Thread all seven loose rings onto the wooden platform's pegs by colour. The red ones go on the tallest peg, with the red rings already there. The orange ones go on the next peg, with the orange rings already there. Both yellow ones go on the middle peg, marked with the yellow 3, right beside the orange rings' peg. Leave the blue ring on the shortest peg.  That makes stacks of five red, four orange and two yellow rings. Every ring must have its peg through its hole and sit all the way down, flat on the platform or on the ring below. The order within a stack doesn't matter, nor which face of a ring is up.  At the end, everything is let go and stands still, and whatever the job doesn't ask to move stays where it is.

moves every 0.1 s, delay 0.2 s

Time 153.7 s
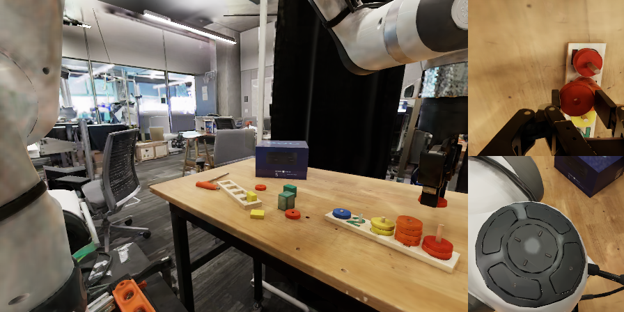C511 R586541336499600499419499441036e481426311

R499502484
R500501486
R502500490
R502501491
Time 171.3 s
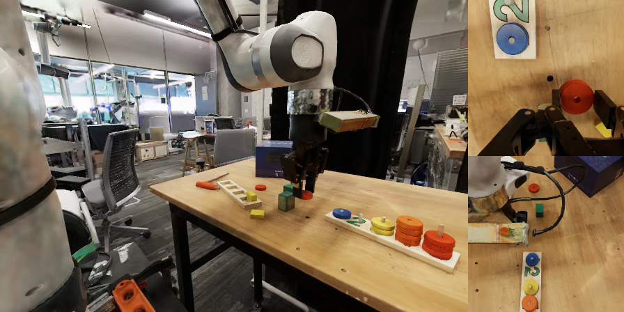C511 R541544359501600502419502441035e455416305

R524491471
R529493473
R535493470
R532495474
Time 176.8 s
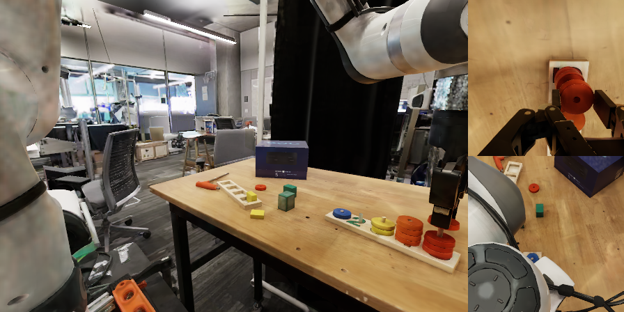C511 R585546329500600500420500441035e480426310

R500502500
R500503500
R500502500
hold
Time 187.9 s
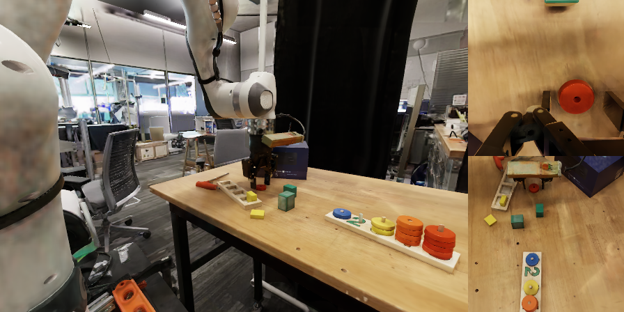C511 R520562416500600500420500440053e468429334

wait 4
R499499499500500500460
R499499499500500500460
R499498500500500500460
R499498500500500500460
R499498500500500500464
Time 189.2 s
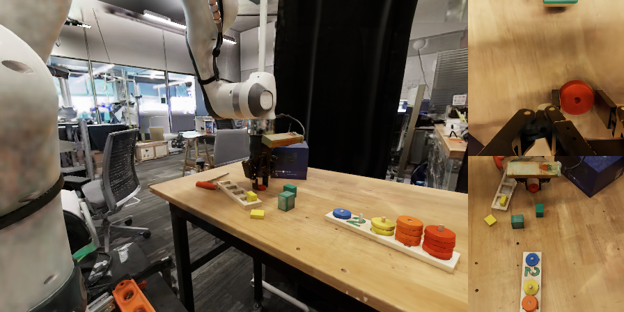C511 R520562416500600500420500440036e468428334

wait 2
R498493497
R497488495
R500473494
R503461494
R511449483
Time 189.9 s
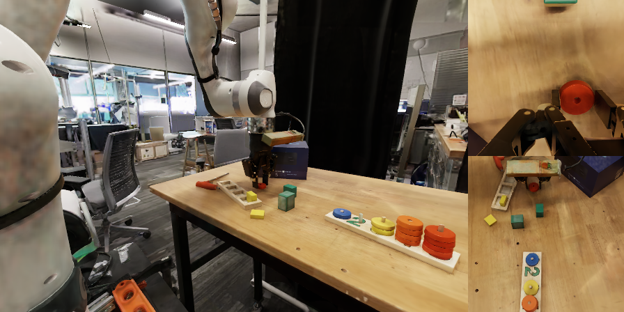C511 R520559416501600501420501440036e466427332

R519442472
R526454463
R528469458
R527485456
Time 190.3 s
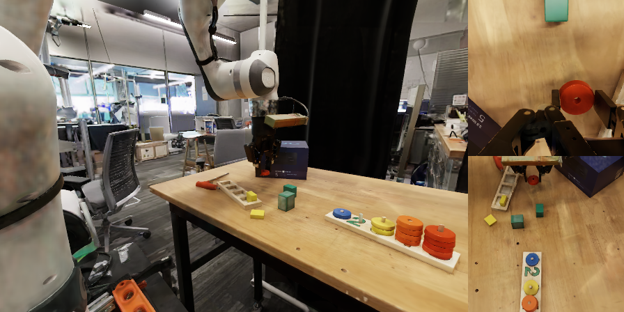C511 R527543410502600500419502442036e463422325

R516496468500499503490
R515501470500499503490
R516501469500498503490
R521501465501498503490
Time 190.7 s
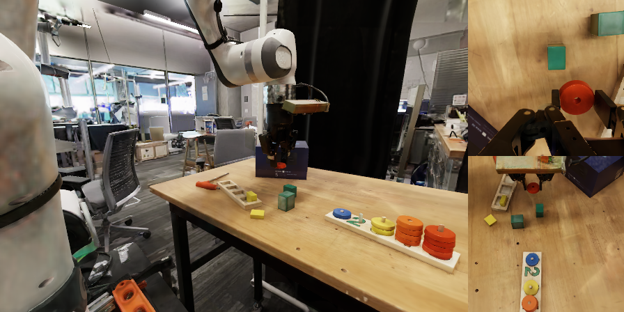C511 R534540400503600499419502442036e462420320

R516500472501498503490
R518499471501499503490
R519499470501499503490
R522499466502498503490
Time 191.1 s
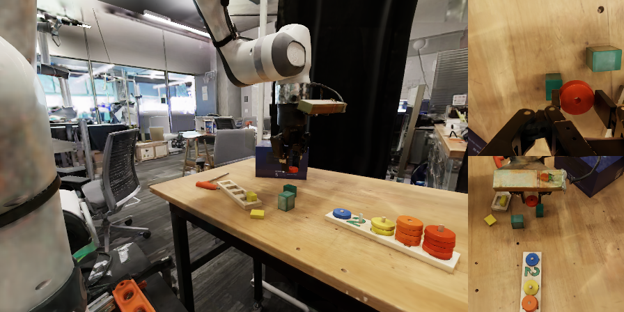C511 R540540390502600499419501442036e462420317

R516499474502498503490
R517499472502498503490
R519499471502499502490
R522500467501499502490
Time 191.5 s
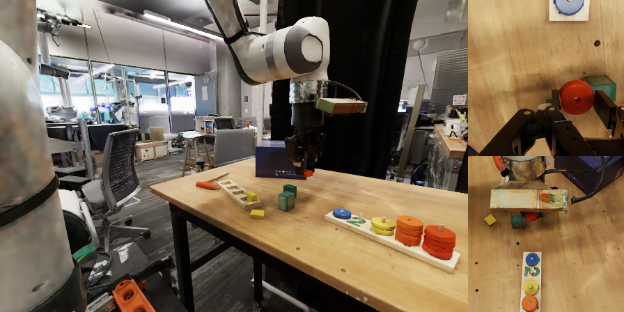C511 R547540381502600499419501442036e463419315

R517500474502499502490
R518500473502498502490
R520500471502498502490
R524500467502498502490
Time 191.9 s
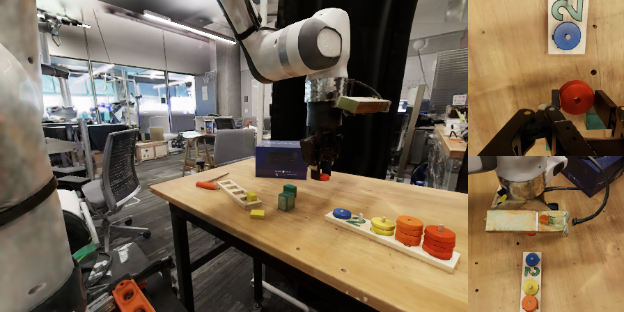C511 R553540372502600498419501442036e464419313

R519500475502499502490
R520500474502499503490
R523500474502498503490
R527500470502498502490
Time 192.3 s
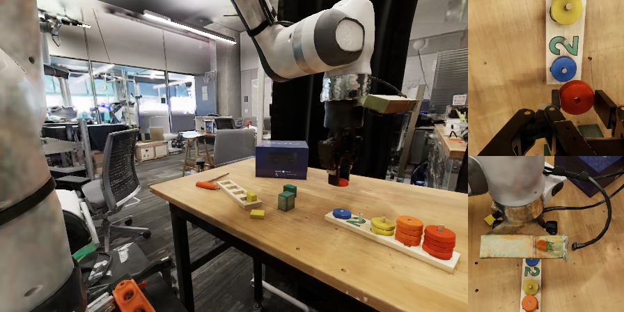C511 R560540362502600498418501442036e466419311

R523500477502498502490
R525501476502499503490
R527502475502498503490
R532503471501498503490
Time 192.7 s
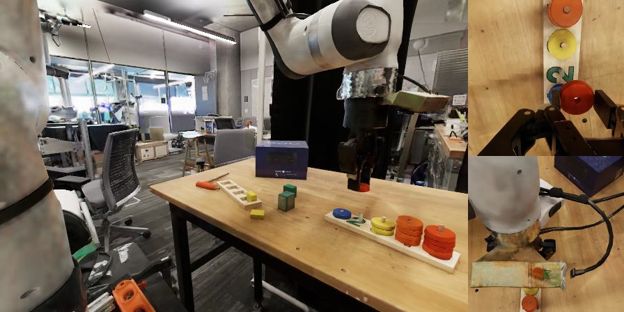C511 R566539351503600499419501442036e467419309

R527504478501498503490
R528505477501499503490
R529506476501499503490
R530506475501498503490
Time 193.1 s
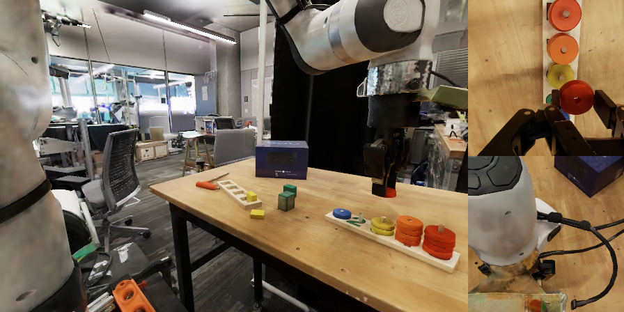C511 R572539343503600499419502442036e469420308

R528506477502498503490
R525508481502498504490
R522509485502498504490
R520509489501498503490
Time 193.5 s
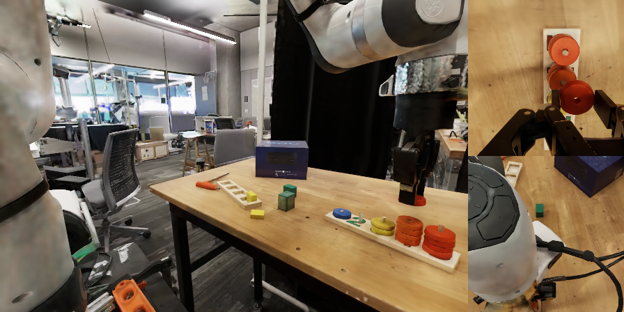C511 R578539335503600499419502442036e472421308

R518509492501499503490
R516508494501499503490
R515507494502498503490
R512506496502498503490
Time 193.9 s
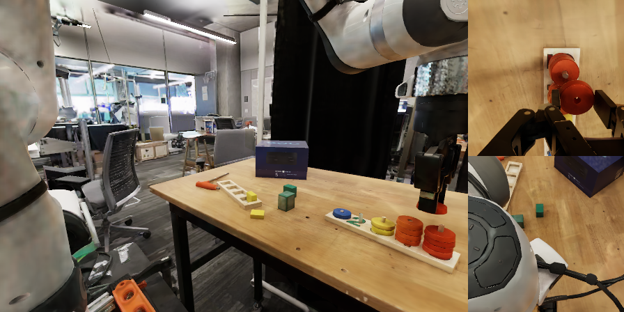C511 R581541331502600498419501442036e475422308

R511508497502498503490
R511510498502499503490
R511512498502499503490
R511511499502499503490
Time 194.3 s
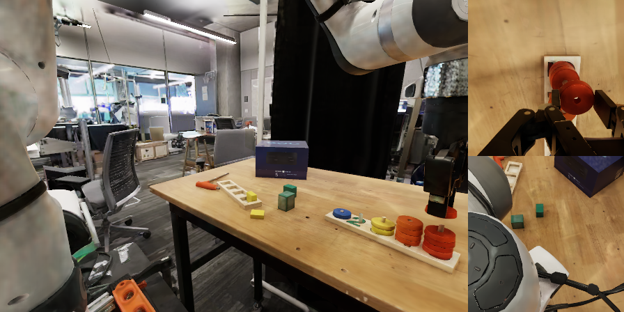C511 R583541329502600498419501442036e476423308

R510509500502498502490
R510507501502498502490
R509505502
R509504502
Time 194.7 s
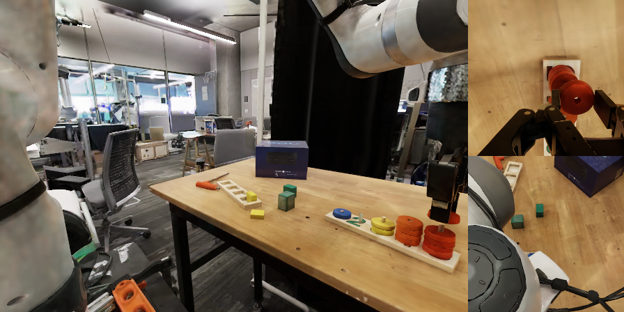C511 R583543328501600498419500442036e478424308

R509505502
R508505501
R505504501
R502502501
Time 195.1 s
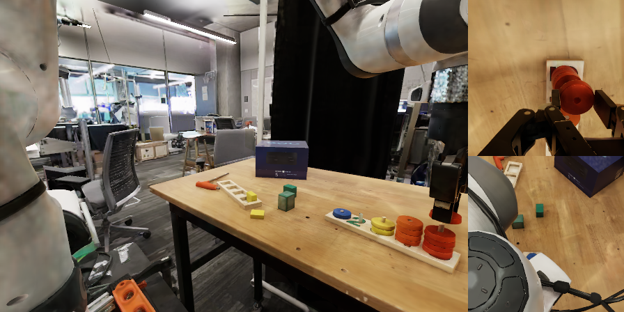C511 R585543328501600500419501441036e479425309

hold
R499499501
R498498501
R498498501
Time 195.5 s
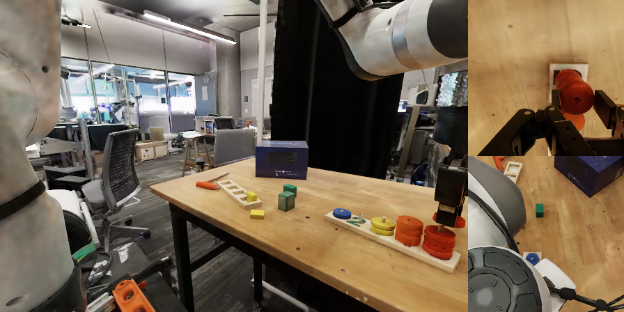C511 R586544329500600500420500441036e481426309

R498499501
R498499501
R498499501
R498499500
R498499500
R498499500
R498499500
R497500501
R496502501
R496503501
R495505501
R496504501
R497503500
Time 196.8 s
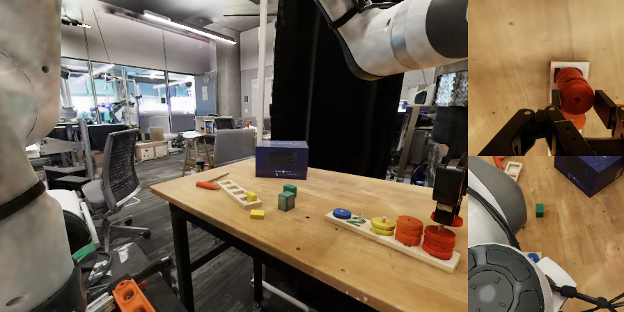C511 R585545329499600500420499440036e481426309

R498503500
R499502500
R499502500
hold
hold
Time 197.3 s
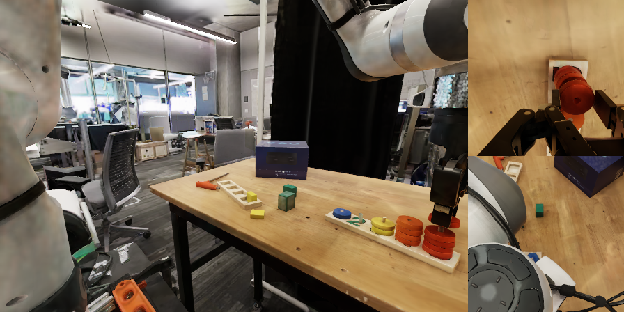C511 R585545329499600500420499440036e481426309

hold
hold
R499500501
R499501501
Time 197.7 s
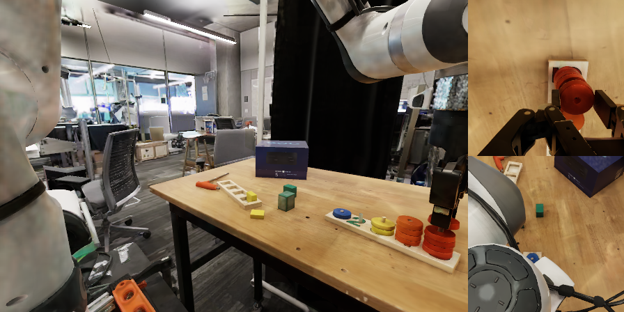C511 R585546329499600500420500440036e481426309

R499502501
R500503501
R500504500
R501504500
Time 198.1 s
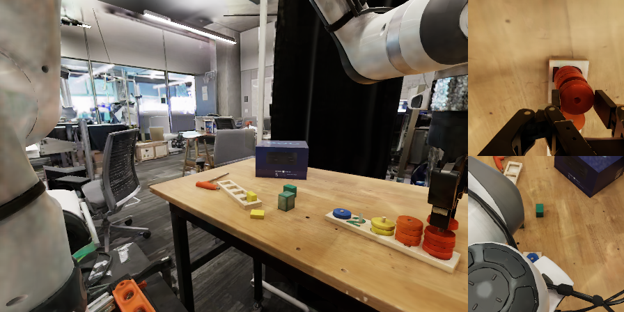C511 R584546330500600500420500441036e480426309

R501503500
R501503500
R501502500
R501502500
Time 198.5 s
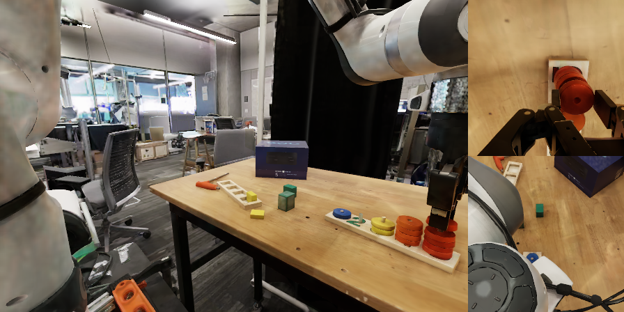C511 R584547330500600500419500441036e480426309

R501502500
R501502500
R501502500
R501502500
R501502500
R501502500
R501502500
R501502500
R501502500
R502501500
R502500501
R502499501
R503500500
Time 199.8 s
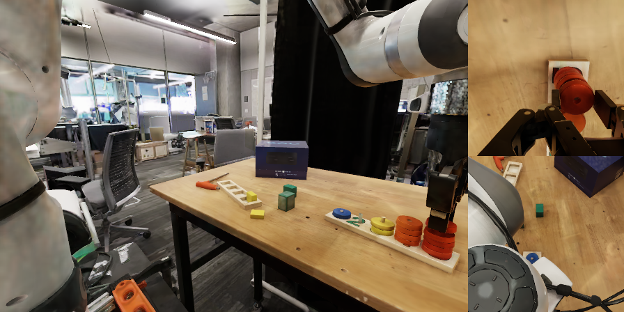C511 R584547329500600500419500441036e481426310

R503502500
R502503500
R501505500
R501504500500500500518
R501502500500500500518
R501501500500500500518
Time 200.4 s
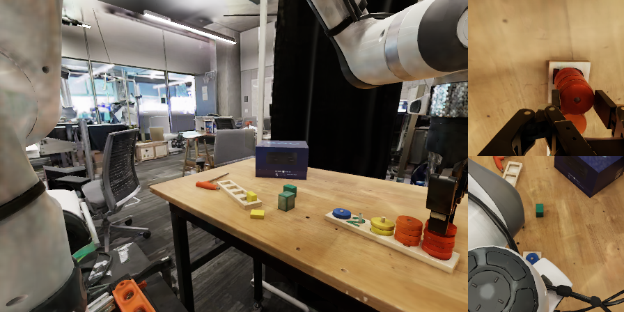C511 R584548329500600500419500441036e481426310

R501499500500500499512
hold
hold
hold
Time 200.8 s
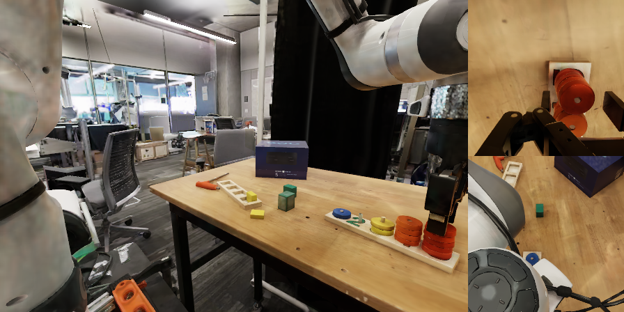C511 R585549330500600500419500441054e481426310

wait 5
R497494499
R494488499
R495477502
R495466504
R491460508
R487457510
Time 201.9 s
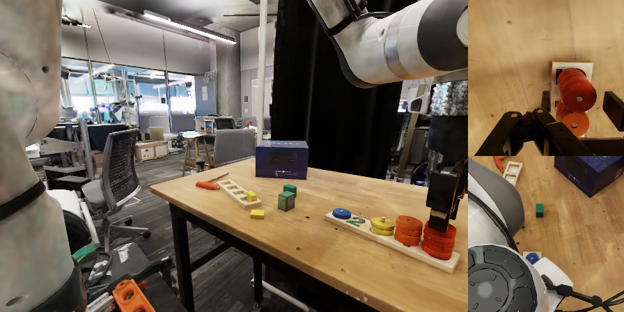C511 R585546330501600501419502441054e480425309

R484458512
R482460513
R483466512498500502500
R483472510498500502500
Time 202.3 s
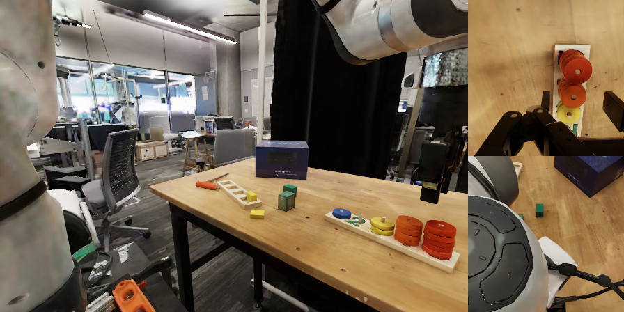C511 R583535335502600502419503441054e474422308

R487481505497500502500
R491488500497500502500
R493494496497500502500
R495496495498500502500
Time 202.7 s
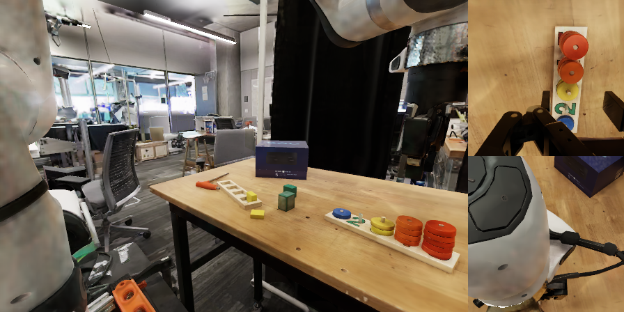C511 R580528339502600502419502441054e471420307

R495496495
R495496495
R497496495
R498495497
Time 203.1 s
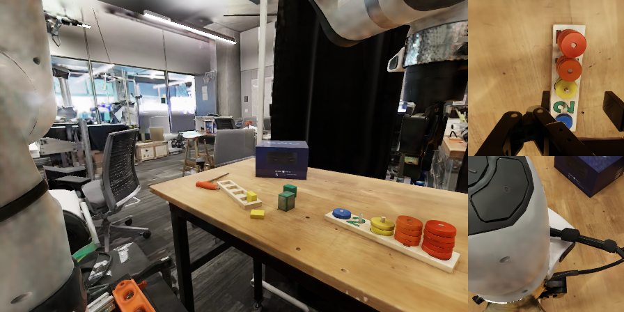C511 R579528338500600501419501441054e470420307

R500496498
R501498499
hold
hold
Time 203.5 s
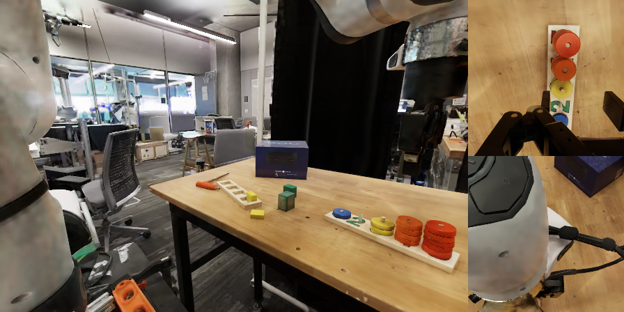C511 R578527338500600500419500441054e470420307

hold
hold
hold
hold
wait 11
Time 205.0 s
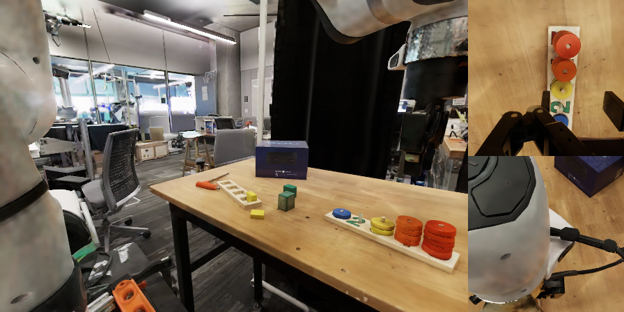C511 R578528338500600500419500441054e470420307

done
